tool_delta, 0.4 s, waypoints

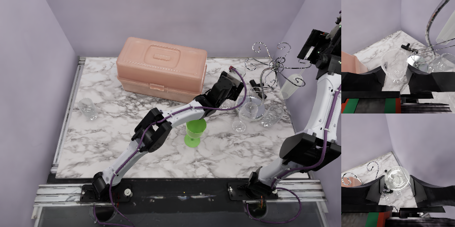R 542 573 586, 39 42 82, 90 0 -43, 74. L 302 792 612, 63 16 76, 77 0 -64, 55. Camera 955, 1 87 50, 100 -2 0

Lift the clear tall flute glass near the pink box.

R487493513501502500459 L497501500500499500459
